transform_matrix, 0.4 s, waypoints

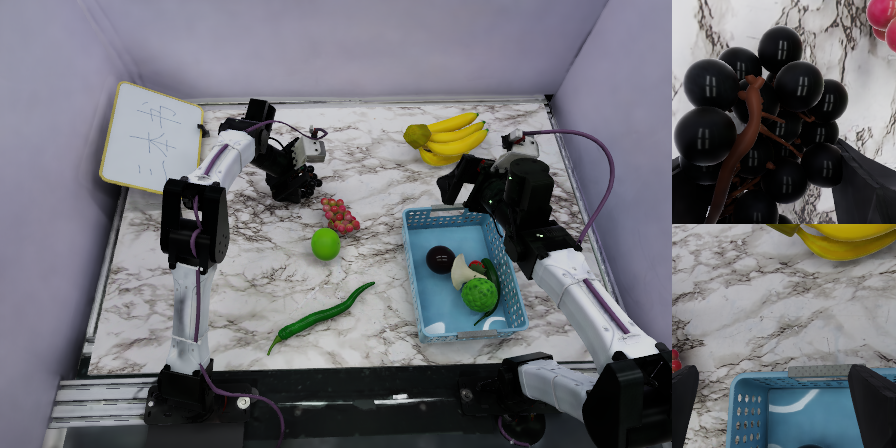R 368 -221 210, 90 20 -38, 7 -94 -34, 89. L 479 121 41, 8 -63 -77, -99 -15 2, 66. Camera -145 47 964, 49 -2 -87, -3 -100 0
right matrix: 0.427 0.069 0.902 0.368 -0.281 -0.938 0.205 -0.221 0.860 -0.341 -0.380 0.210; gripper: 0.089
left matrix: 0.133 -0.988 0.078 0.479 -0.759 -0.152 -0.633 0.121 0.637 0.025 -0.770 0.041; gripper: 0.066

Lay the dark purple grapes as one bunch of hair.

right matrix: 0.426 0.070 0.902 0.368 -0.281 -0.938 0.205 -0.221 0.860 -0.341 -0.380 0.210
left matrix: 0.129 -0.989 0.078 0.481 -0.761 -0.149 -0.631 0.117 0.636 0.022 -0.772 0.024; gripper: 0.025
